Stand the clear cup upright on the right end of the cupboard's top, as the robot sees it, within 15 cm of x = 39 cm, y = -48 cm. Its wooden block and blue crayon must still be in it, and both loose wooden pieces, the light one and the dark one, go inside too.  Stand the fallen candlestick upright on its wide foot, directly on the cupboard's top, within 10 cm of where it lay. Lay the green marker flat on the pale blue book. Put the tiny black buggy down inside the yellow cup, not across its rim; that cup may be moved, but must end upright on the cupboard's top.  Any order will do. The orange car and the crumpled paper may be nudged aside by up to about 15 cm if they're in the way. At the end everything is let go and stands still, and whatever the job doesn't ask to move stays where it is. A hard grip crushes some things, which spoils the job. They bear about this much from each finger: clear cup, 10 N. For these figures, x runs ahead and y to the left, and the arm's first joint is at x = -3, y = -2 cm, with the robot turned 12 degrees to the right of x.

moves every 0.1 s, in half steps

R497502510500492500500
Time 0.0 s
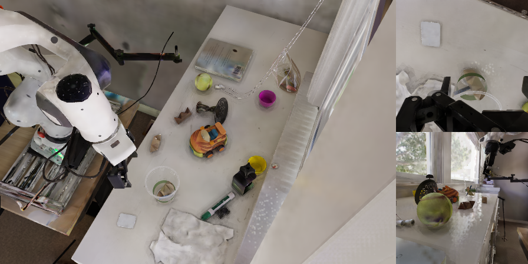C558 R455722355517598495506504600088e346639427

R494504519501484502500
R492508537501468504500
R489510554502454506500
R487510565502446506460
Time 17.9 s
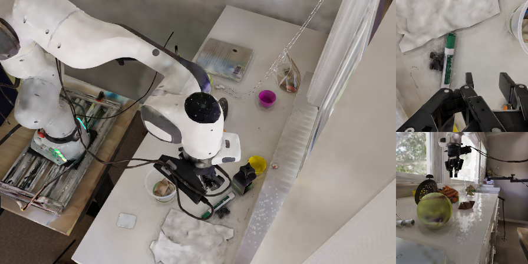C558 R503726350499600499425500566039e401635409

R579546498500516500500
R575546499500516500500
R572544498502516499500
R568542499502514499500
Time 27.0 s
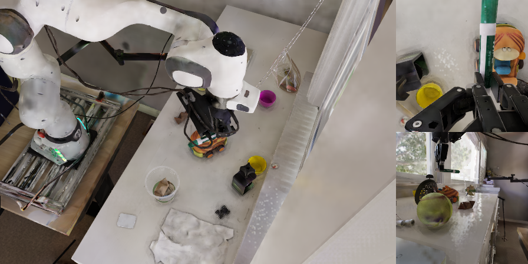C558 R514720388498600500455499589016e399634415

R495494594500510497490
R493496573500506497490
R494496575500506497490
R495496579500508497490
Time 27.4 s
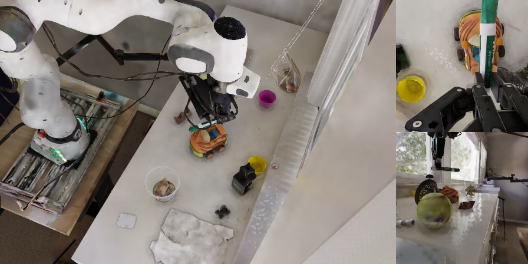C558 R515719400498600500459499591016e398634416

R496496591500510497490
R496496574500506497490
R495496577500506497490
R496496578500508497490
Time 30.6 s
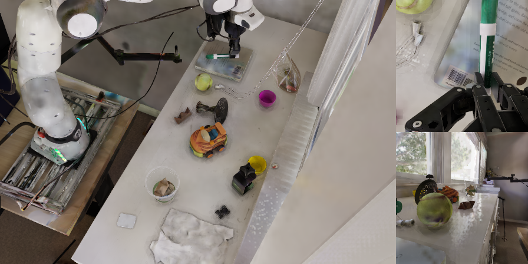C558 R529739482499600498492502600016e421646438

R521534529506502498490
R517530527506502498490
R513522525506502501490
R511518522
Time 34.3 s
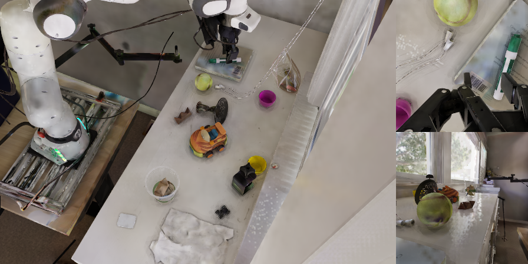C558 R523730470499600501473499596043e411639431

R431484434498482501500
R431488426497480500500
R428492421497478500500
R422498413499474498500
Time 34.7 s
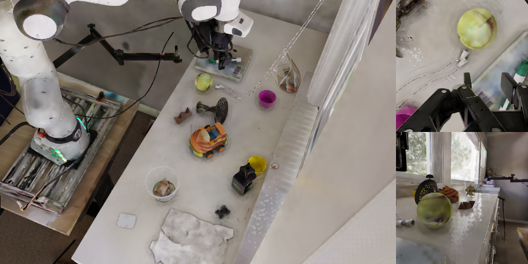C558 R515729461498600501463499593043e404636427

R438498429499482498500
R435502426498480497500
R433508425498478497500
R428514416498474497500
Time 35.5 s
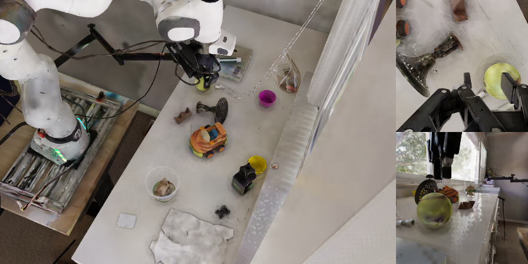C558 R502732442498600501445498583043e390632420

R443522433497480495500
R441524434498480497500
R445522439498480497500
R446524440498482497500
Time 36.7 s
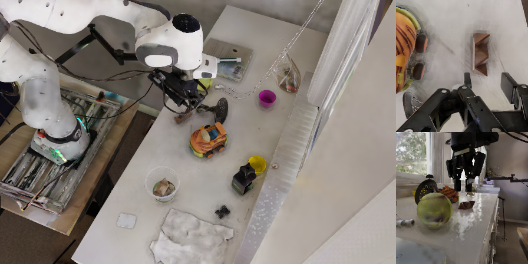C558 R490740426498600501430498572043e379632415

R475508471498492497500
R477506475498494497500
R479504478497496495500
R483502483497496495500
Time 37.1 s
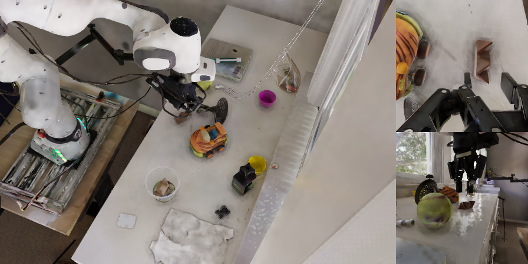C558 R489741424498600501429498570043e378632415

R484500487
R486500488
R486500488
R489500491
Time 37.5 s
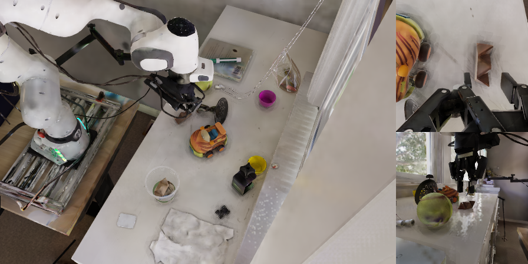C558 R488741423499600500428499570043e376632414

R491500494
R494498499
hold
hold
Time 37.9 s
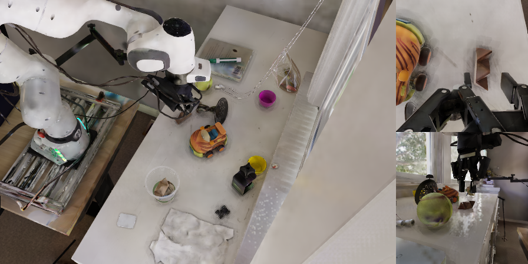C558 R486740422500600500428500569043e374632414

R502502503
R504502502
R504502502
hold
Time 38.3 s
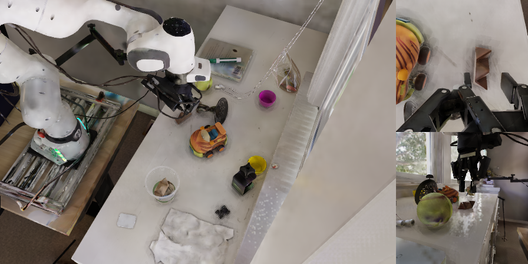C558 R486740423500600500428500569043e374632414

hold
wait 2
R503514500500504503500
R501524502
R498544501500506503500
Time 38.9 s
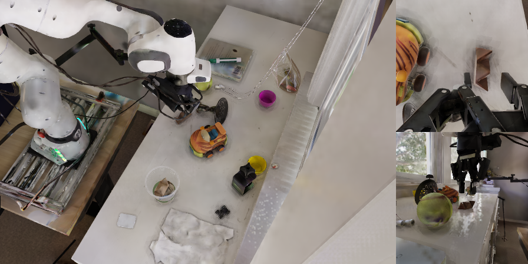C558 R487742423500600500428500569043e375632414

R497560502500508500500
R495560503500508500500
R495552503500508500500
R497532502501506502500
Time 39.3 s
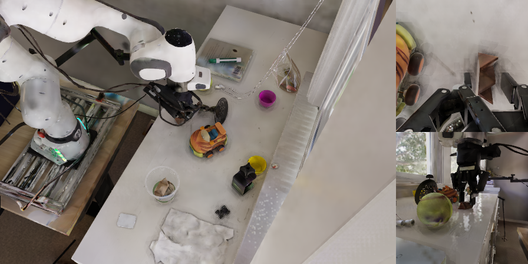C558 R486750423499600499428500570043e379632415

R497516502500506500500
R498506501500506500460
R498502504502506499460
R497500502502506499461
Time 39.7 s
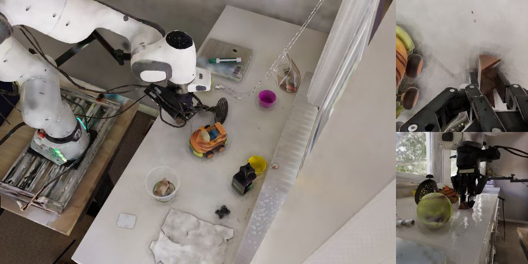C558 R487752423499600499428500570025e380632415

R497502502500506500471
R497502502501506502479
R497502502501504502479
R497502502501502502479
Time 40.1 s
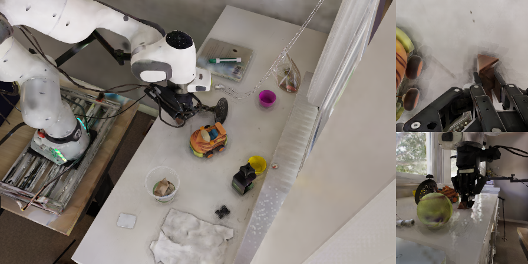C558 R487752423499600499430500571021e380632415

R497502502
R497502502
R497502502
R497500502
R497476502
R497452502
R496430501
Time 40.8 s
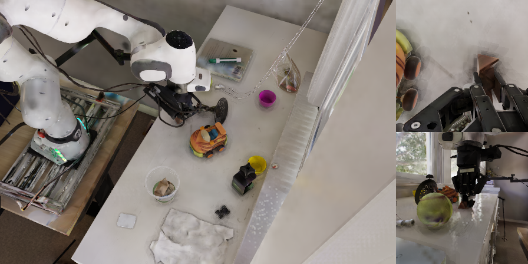C558 R486750423499600500430499572021e379632415

R500408500
R502422499
R503442498
R500466497
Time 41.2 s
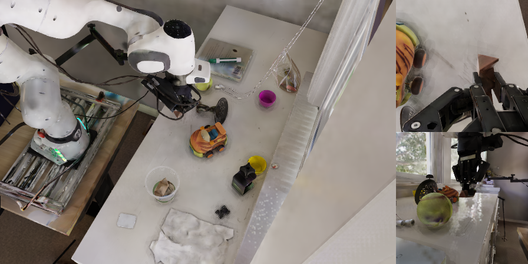C558 R486742423500600500430499571021e375632414

R502480496
R502484496
R503484498
R505484497
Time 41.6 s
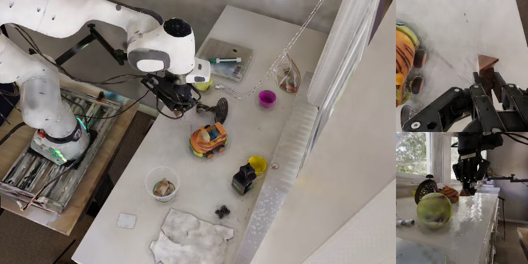C558 R486741423499600500430499571021e374632414

R505488497
R503492498
hold
hold
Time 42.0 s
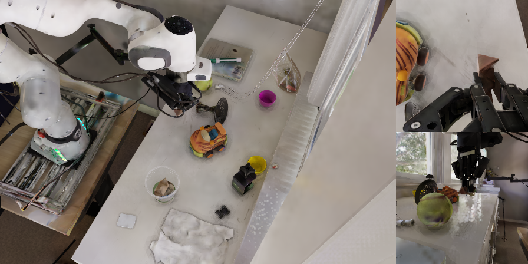C558 R486739423499600500430499572021e374632414

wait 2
R496494481499504498490
R494486463499508498490
R491474438499514498490
R485462420499516498490
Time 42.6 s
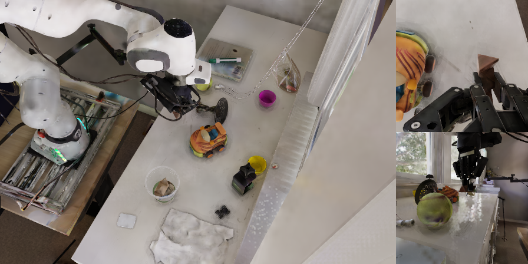C558 R486738418499600500434499575021e373632414

R485456410499518498490
R485454406499518498490
R485456406499518498490
R483458407499518498490
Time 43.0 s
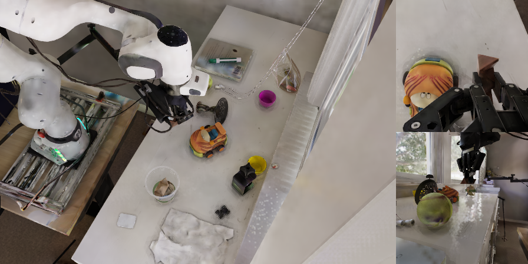C558 R484731405499600501442499582021e369632413

R483460407497518500490
R485460406497518500490
R486460407497516500490
R486462404497518500490
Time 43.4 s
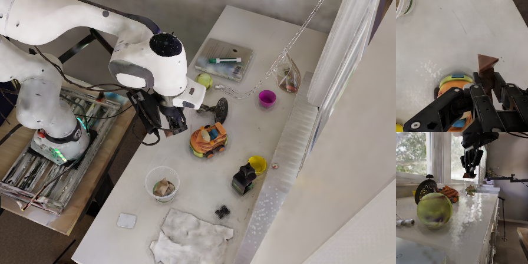C558 R481725392499600501451499587021e366633413

R485466403497518500490
R485468403497518500490
R486474400498518501490
R486478400498518501490
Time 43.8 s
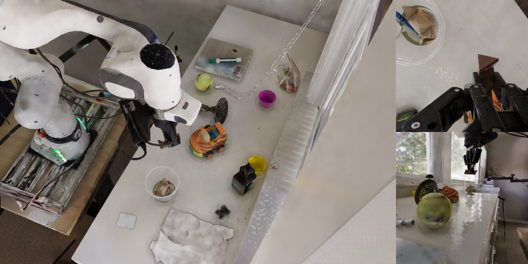C558 R479720378500600501462499592021e365633413

R487482399498516501490
R490492399497516502490
R493500407497512502490
R496506417497510502490
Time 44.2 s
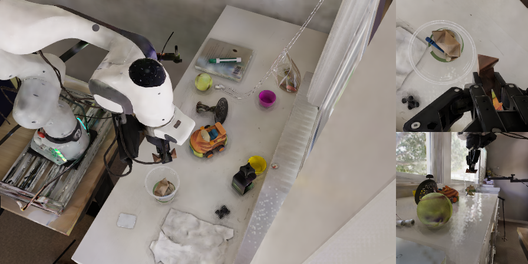C558 R476718365501600501472499596021e366633412

R497508429498506504490
R499508440497504502490
R502506454
R502508462497498502490
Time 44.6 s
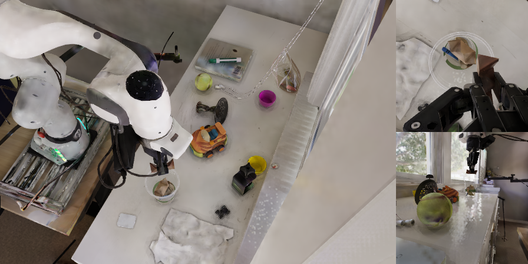C558 R475718358500600501477499597021e369632412

R502508464
R502510464497498502490
R501510463
R501510463498498501490
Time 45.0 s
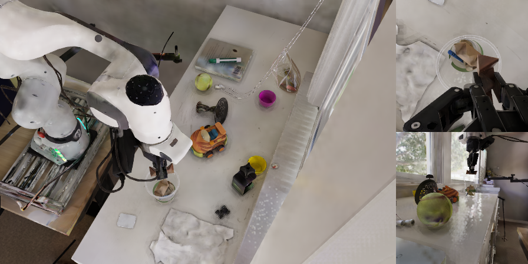C558 R475718355500600501479499598021e370632411

R501510463
R501508467498496501490
R504508475
R506506481
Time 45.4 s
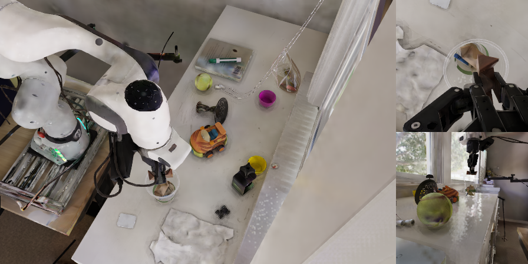C558 R475719353499600501481499598021e371632411

R506506484497494500490
R506506484497494500490
R504506485497494500490
R505506487
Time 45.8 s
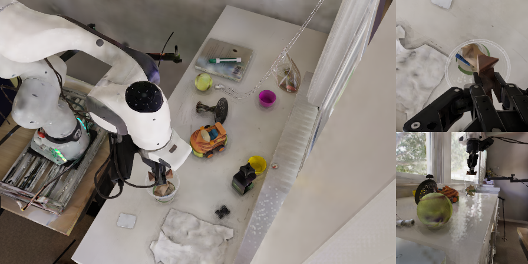C558 R475719352499600501480499598021e372632411

R506504488
R507504493
R505502497
hold
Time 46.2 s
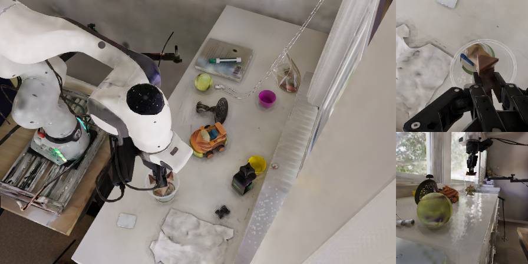C558 R475720351499600500478500598021e373632411

hold
hold
hold
hold
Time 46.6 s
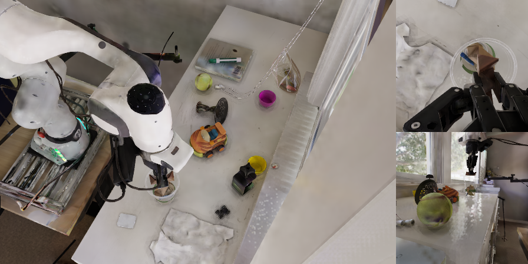C558 R475720351499600500478500598021e373632411

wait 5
R500512503
R498526504
R498538504
R496546505
R496548505
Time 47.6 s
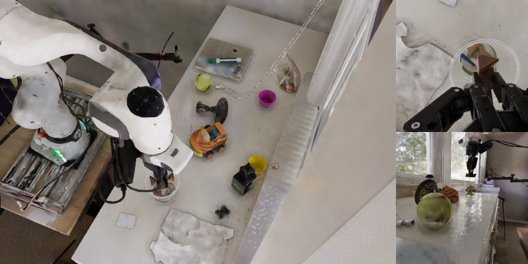C558 R475723351500600500478500598021e373632410

R498542504
R498538504
R500534503
R500532503
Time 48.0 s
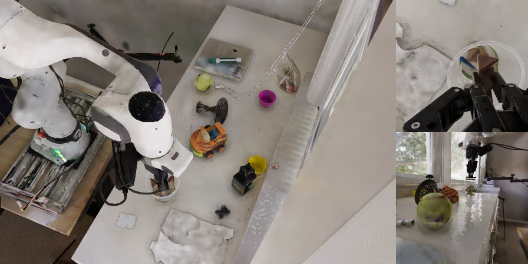C558 R475727351500600500478500598021e374632410

R498532501
R497530502
R497524502
R498518504
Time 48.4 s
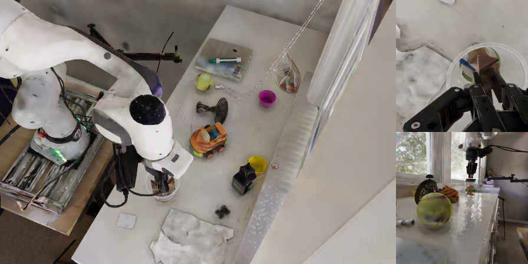C558 R475729351500600499478500598021e375632410

R498514504
R500512503
R498512501
R498512501
R498512501
R498508501
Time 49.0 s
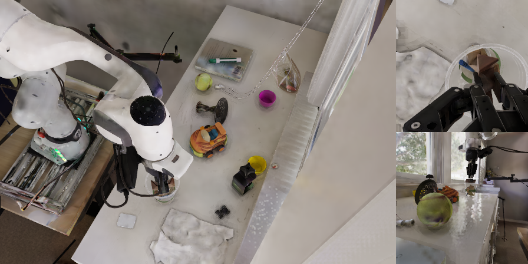C558 R475731351499600499478500598021e375632410

R498504501
hold
hold
hold
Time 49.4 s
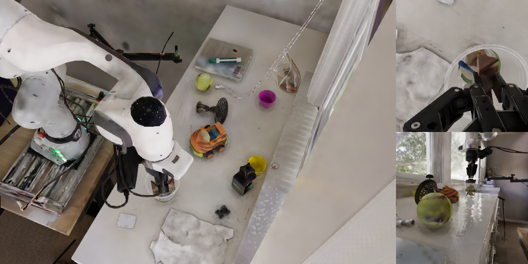C558 R475731351499600500478500598021e375632410

R500498500502502499514
R500498500502502499514
R500498500502502499514
R501498502502500499507
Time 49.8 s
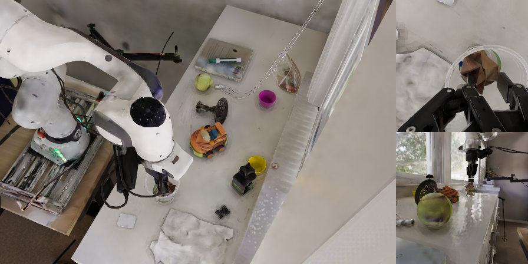C558 R475731351499600500478500598035e375632410

hold
hold
hold
hold
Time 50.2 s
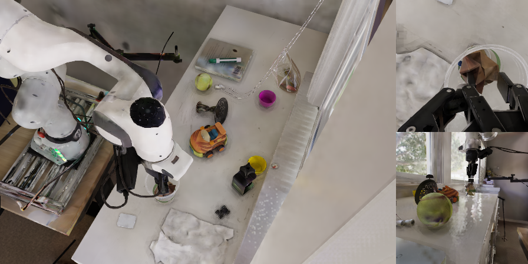C558 R475731351500600500479500598035e375632410

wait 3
R500474500
R500452500
R506418523502504496500
R511394546505510494500
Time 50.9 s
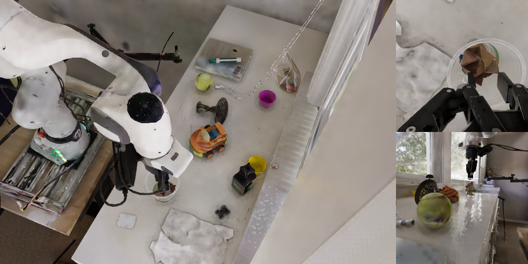C558 R477725352502600500479500598035e373632410

R517412573510518490520
R519440589511524488520
R520472598512526486517
R510494581510522490507
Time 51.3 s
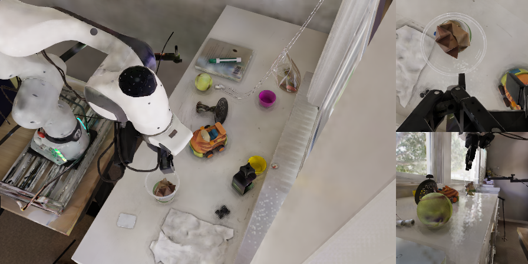C558 R481715363511599505488496599055e366633412

R513508584509522489500
R517516586508524484500
R522520597509526481500
R514518583507520485500
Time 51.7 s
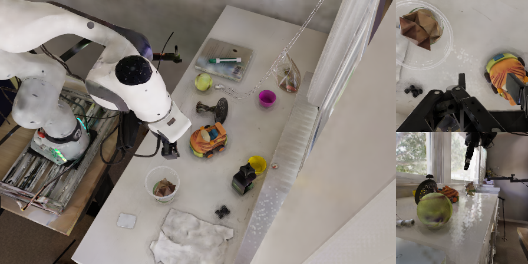C558 R485716374519598508497493600055e362633414

R514522586506520484500
R518524588507522483500
R521530595508524480500
R513526581506520484500
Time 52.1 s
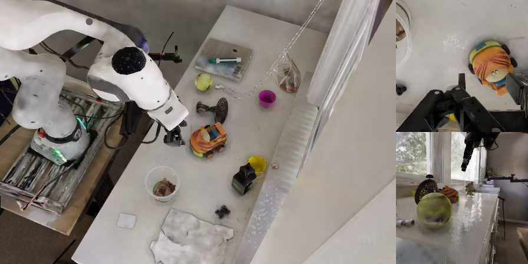C558 R489719385529595508506490599055e358634416

R512530582506520484500
R514532586506520484500
R517538593506522481500
R512534580504518485500
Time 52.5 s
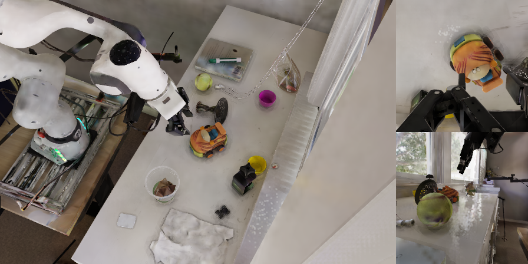C558 R493723396538592507514487598055e355635417

R513536581504518485500
R514534583505520482500
R518538592503522480500
R511534578504518485500
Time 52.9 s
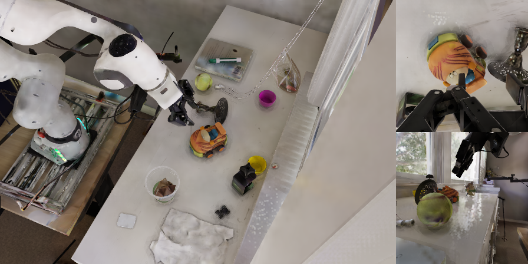C558 R496727407547588503522485596055e355635419

R512536580502516486500
R515536573502516486500
R518536571502516486500
R517536562502514489500
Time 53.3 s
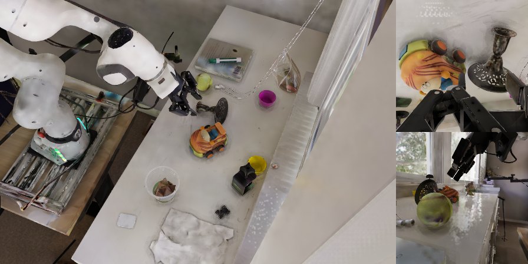C558 R499730418555583500527482595055e357634422

R513534547501514492500
R511530536501512494500
R509526530499510496500
R507522524499508496500
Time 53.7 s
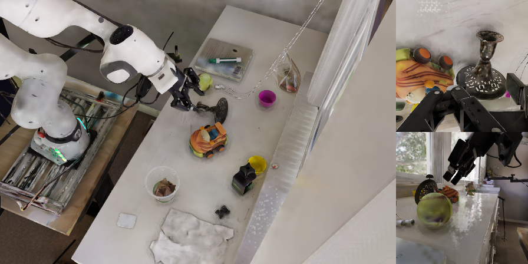C558 R501733424559581498530481593055e361634426

R506520523500506497500
R505520521500506497500
R503520522499506498500
R503520522499506498500
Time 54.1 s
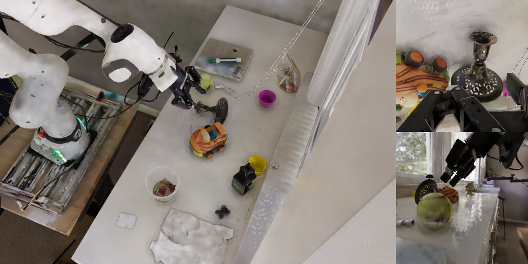C558 R502734426561579496532480592055e363633429

R500518517
R498514511
R497512507
R499512506
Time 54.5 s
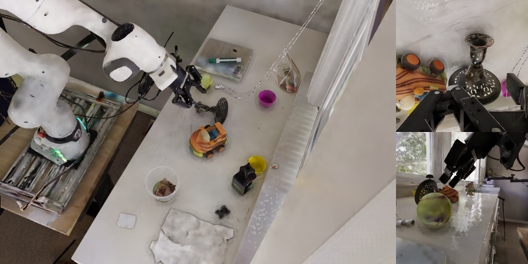C558 R502735427561579495533480592055e364633431

R497512507
R497512507
R497510507
R500506503
